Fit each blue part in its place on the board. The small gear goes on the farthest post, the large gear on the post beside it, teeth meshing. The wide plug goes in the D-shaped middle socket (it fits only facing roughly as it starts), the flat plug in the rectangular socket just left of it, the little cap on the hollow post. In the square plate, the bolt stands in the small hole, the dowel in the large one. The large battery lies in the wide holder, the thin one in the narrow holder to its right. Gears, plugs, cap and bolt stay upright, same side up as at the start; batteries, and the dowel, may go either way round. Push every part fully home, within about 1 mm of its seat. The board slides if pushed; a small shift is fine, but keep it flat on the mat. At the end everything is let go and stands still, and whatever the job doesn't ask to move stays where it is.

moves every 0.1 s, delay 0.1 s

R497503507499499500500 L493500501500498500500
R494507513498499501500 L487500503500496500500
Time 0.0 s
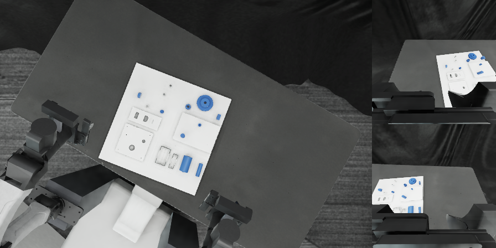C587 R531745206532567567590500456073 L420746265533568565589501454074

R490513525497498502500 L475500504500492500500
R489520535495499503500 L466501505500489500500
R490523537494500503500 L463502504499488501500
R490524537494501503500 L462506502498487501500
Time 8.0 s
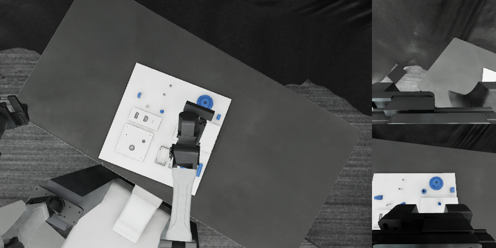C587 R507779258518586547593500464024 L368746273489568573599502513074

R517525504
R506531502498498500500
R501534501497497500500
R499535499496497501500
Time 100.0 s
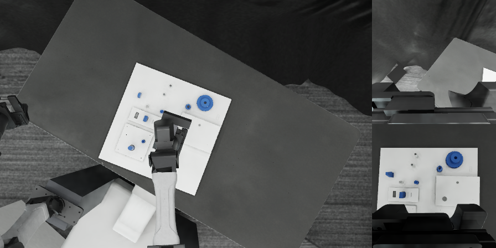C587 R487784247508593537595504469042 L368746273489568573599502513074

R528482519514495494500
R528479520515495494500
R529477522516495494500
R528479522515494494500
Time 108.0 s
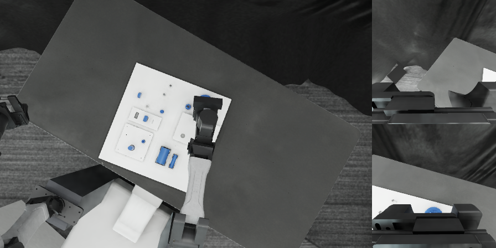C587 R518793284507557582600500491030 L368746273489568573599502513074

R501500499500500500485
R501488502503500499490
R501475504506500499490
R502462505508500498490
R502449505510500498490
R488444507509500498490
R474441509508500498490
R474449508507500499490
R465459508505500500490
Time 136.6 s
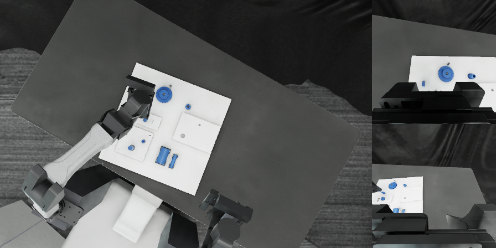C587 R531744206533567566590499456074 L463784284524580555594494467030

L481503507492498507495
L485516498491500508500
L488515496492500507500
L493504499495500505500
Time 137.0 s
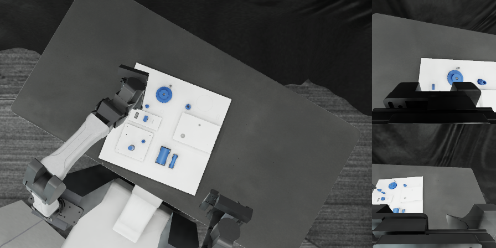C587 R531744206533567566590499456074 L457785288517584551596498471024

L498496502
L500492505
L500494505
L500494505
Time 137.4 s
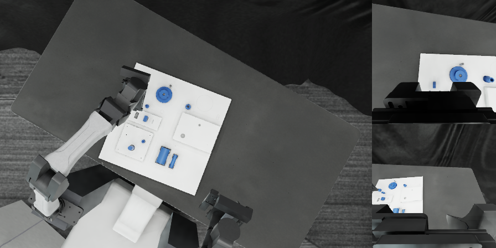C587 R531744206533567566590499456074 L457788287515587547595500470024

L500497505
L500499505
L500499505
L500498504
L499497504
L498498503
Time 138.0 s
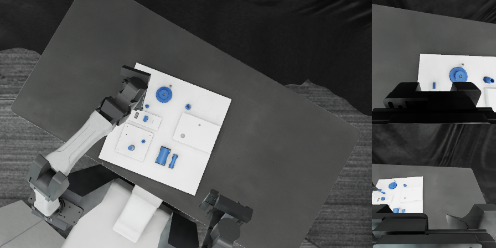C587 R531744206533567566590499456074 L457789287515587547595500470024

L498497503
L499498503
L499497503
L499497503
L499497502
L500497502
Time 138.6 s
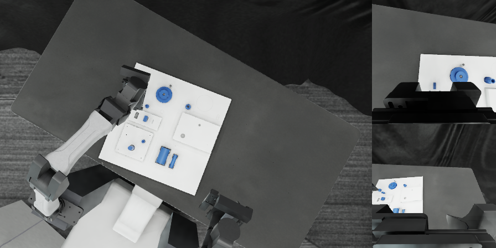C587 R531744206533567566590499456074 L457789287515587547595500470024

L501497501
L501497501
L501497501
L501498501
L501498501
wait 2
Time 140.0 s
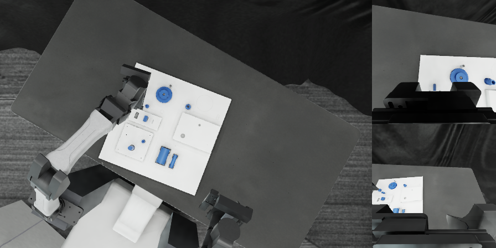C587 R531744206533567566590499456074 L457789288515587548595500470024

L501506505
L501506506
L502506507
L502506507
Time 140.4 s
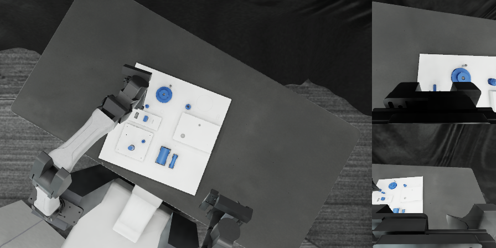C587 R531744206533567566590499456074 L457792288514587546595501470024

L502505507
L502503506
L501501505
L501500505
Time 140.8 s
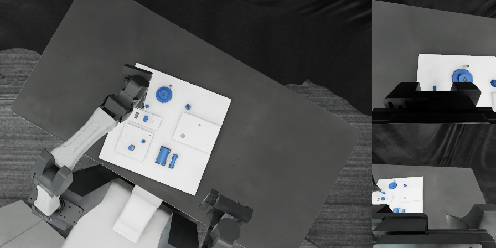C587 R531744206533567566590499456074 L457794289514587547595501470024

L501500504
L500500504
L500500504
L500501503
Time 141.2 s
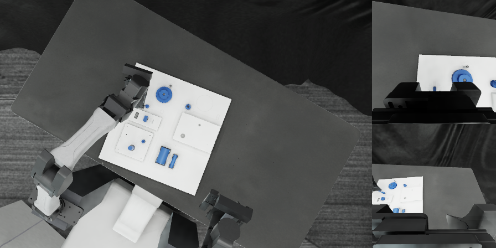C587 R531744206533567566590499456074 L457793290515587547595500470024

hold
hold
L499502498
L499503497
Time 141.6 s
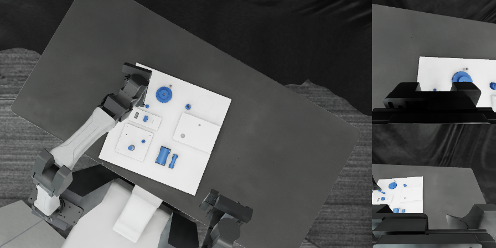C587 R531744206533567566590499456074 L458793291515586549596500471024

L499503497
L499502497
L499501498
L499501498
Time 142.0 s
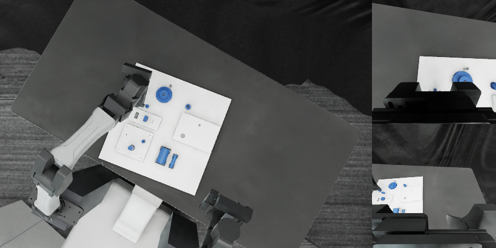C587 R531744206533567566590499456074 L457793291515586548596500471024

hold
hold
hold
hold
L501499500500501500475
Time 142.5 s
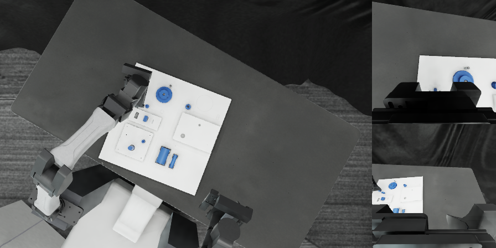C587 R531744206533567566590499456074 L457794290515586548596500471024

L501499500499501500475
L501499500499501500487
L501499499499501499493
L501499500500500499493
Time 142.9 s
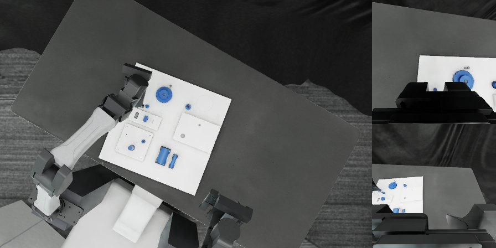C587 R531744206533567566590499456074 L457794290515587548595500470007

L501499500500500499493
L502488503502500498493
L504478505504500496493
L504466505507500494493
L505454506509500493493
L503450492506501495493
L501451477503502498493
L499463474
L496480464497503502493
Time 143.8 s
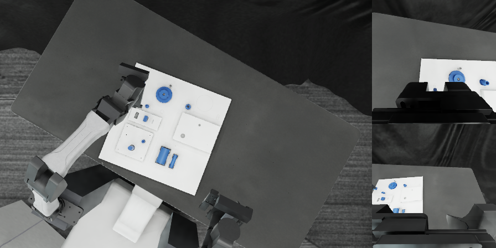C587 R531744206533567566590499456074 L457783289519584551595498469007

L493494457495503505493
L489501457494502506493
L490505463495501505493
L493503472497500503493
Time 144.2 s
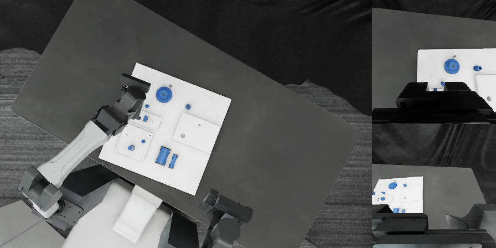C587 R531744206533567566590499456074 L456783278517588545593501464007

L495500481
L497500489
L499500495503498499493
L502497500504498498493
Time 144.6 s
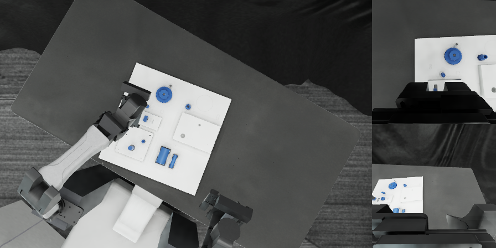C587 R531744206533567566590499456074 L454788271513591540593503463007

L504495503505498497493
L505496504505498497493
L504499503505498497493
L504499502504498497493
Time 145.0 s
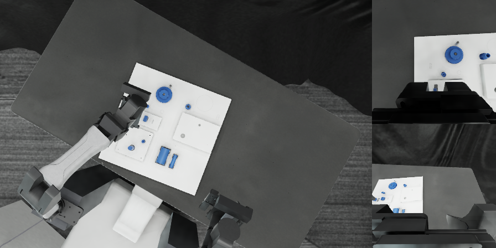C587 R531744206533567566590499456074 L454790271514591540593502463007

L504500502504498498493
L504499502504498498493
L504498502504498498493
L503498501503498498493
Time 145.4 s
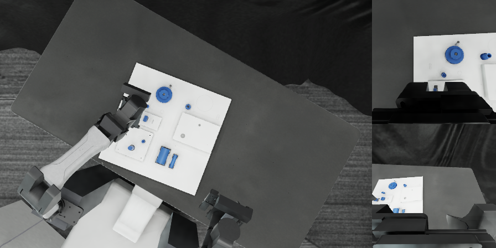C587 R531744206533567566590499456074 L454791271514590541593502463007

L503497501503498498493
L503496501503498498493
L503497501503498498493
L502497501503498499493
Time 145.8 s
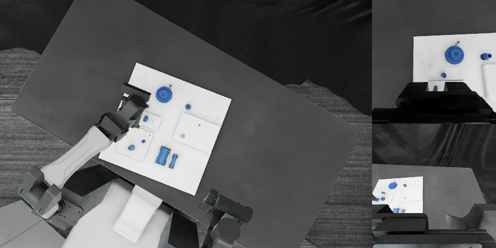C587 R531744206533567566590499456074 L454791271514590541593502463007

L502496501503498499493
L502494501503499499493
L501495501
L501494501
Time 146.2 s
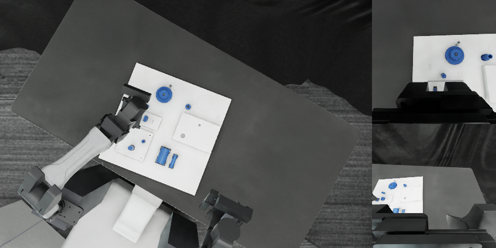C587 R531744206533567566590499456074 L455792271514589543593502464007

L501494502
L501496501
L501498501
hold
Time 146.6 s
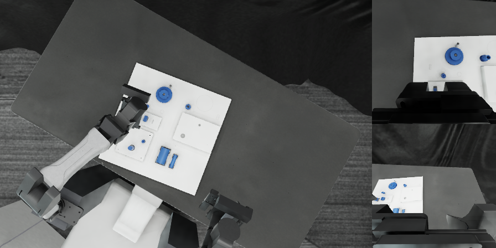C587 R531744206533567566590499456074 L455791271514589544594502465007

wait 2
L500501500
L500503500499500501493
L500506499
L500508499498500501493
L499508499
L499508499
L500508499
L499508499
L500508499
L499508499
L499507499
L500507499
L500506499
L500504500
hold
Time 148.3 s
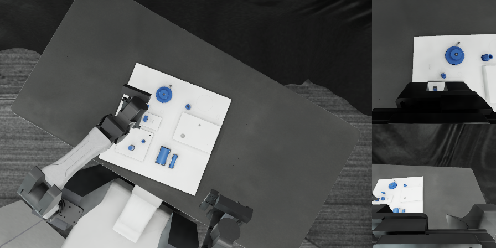C587 R531744206533567566590499456074 L455792271514589543594502465007

hold
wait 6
L500501500
L502501501
L501503501
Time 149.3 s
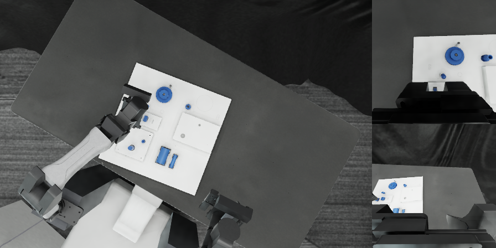C587 R531744206533567566590499456074 L455792272514589543594503465007

L500502500
L500499500
L500501500500500500493
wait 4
L500500500501500500518
L501498500501500499518
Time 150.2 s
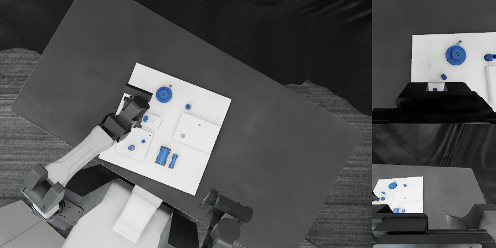C587 R531744206533567566590499456074 L455794272513590542594503465007

L500498500501500499517
L501497500
L504486502503500496500
L506476504505500494500
L507466505507500492500
L507456506509500490500
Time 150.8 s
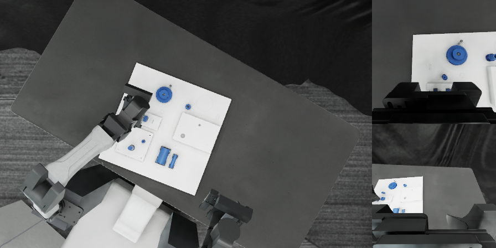C587 R531744206533567566590499456074 L455794272512590542594504465025

L521451507511505490500
L533450507512510490500
L536458506511511492500
L542465506511514493500
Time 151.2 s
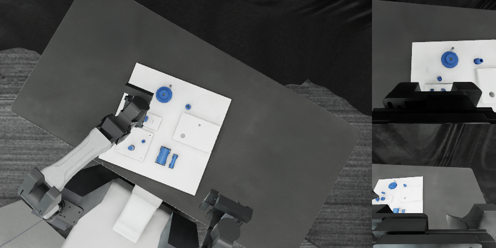C587 R531744206533567566590499456074 L461786273521586547592500460025

L544474507510515494500
L544482508509516495500
L546487507509517496500
L547487506509517495500
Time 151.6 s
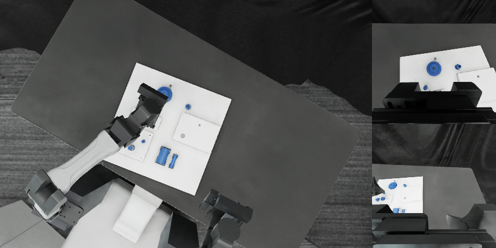C587 R531744206533567566590499456074 L473783275530582549586499450025

L547484506509517495500
L549483507510517493506
L548484507510517493506
L544486506509516493500
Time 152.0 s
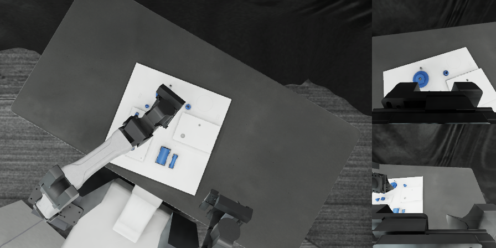C587 R531744206533567566590499456074 L486784276540578548578499437029

L531487505507512495500
L525490504507511495500
L521492504506510495500
L521493505507509495500
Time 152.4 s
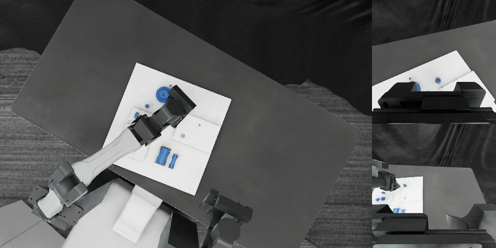C587 R531744206533567566590499456074 L495786277548575545570498429032

L519492504506508496500
L515492503505506496500
L512490503505504496500
L510489503505503496500
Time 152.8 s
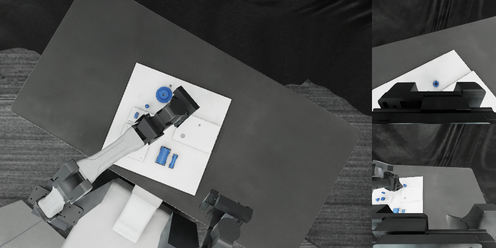C587 R531744206533567566590499456074 L498790277551574544566499425032

L508492503505502497500
L506495501504502498500
L504499500503502499500
L502501499502502499500
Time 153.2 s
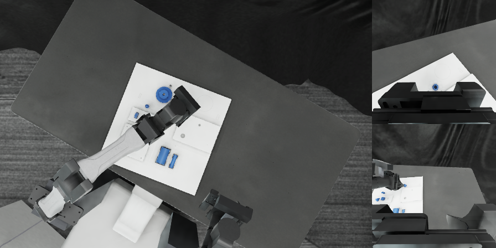C587 R531744206533567566590499456074 L500789278553572545566498425032

L501501499
hold
L500498499
L500497499
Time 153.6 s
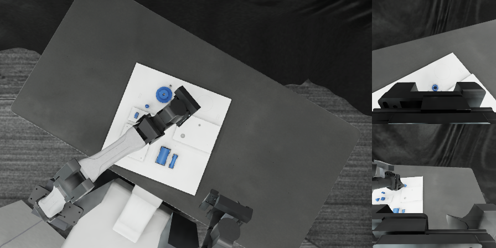C587 R531744206533567566590499456074 L500790278554571545565498424032

L500497498
L500496498
L500494499
L501492500
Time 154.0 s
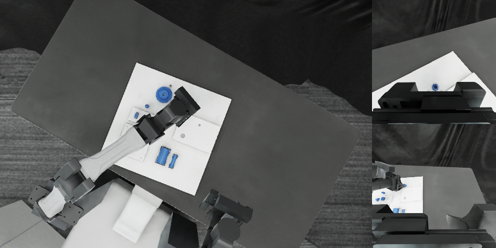C587 R531744206533567566590499456074 L500791278554572545565499424032

L502492500
L501493499
L501493500
L501493500
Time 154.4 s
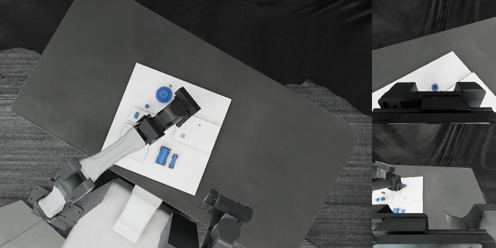C587 R531744206533567566590499456074 L500791278554572545564499423032

L500492501
L500492501
L500493501
L500494501
L500496501
hold
